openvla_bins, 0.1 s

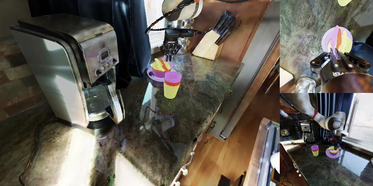R 171 -204 811, 1 81 58, -99 8 -10, 15. Camera 426, 0 -80 -60

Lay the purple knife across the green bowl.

128 130 129 128 128 127 1
